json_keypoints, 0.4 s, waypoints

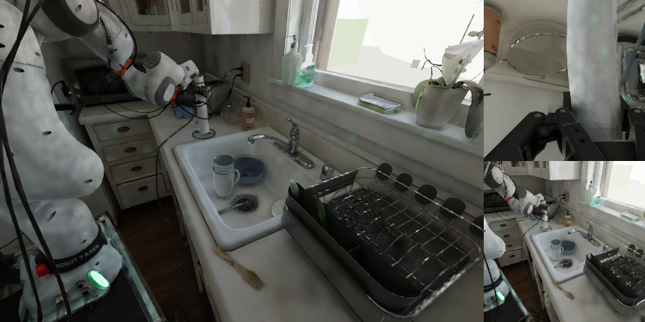R 658 381 209, 76 34 -56, -41 91 -1, 44. Camera 65 -525 501, 58 61 -54, 72 -69 0
{"arm": {"points": [566.9, 340.4, 276.1, 670.9, 351.2, 209.1, 644.5, 410.0, 208.5]}}

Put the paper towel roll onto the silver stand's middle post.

{"arm": {"points": [571.4, 338.5, 269.6, 675.6, 349.3, 202.9, 650.2, 407.8, 203.2]}}
